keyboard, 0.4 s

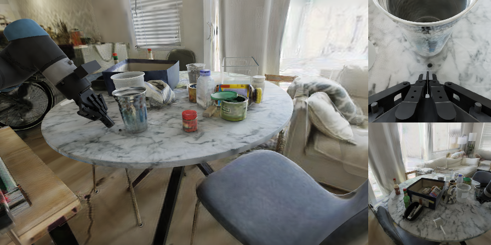R -247 231 491, 47 88 2, 5 0 -100, 1. Camera 264, -3 45 89, 100 6 0

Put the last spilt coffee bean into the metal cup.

> d16 s2 q1 z23
